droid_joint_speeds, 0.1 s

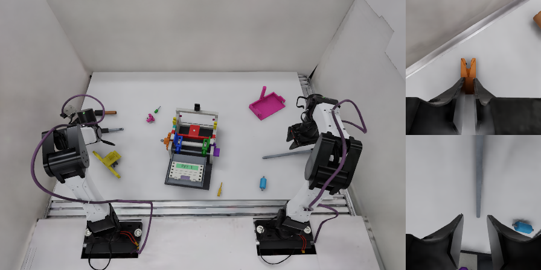R joints -17 101 78 -64 4 66, 313 -377 93, 4 -8 -100, -99 -13 -3, 30. L joints 16 113 57 14 -34 -23, 410 515 20, 43 71 -55, 84 -54 -5, 12. Camera -170 -14 946, 53 -1 -85, -1 -100 0

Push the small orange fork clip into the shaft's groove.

[0.00, 0.00, 0.00, 0.00, 0.00, 0.00, 0.68, -0.03, -0.22, 0.21, -0.45, 0.05, -0.05, 1.00]
